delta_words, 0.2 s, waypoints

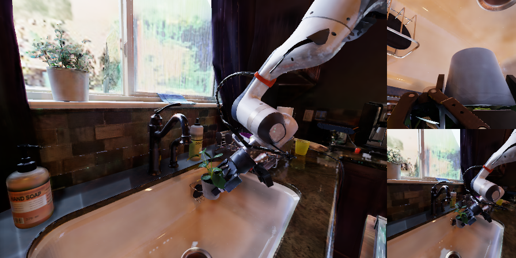R 86 310 502, -69 72 -2, 3 -1 -100, 78. Camera 315, 1 21 98, 100 -6 0

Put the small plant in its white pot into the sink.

R left 5 down 49 tipaway 1 cw 1 tipleft 1 close 40
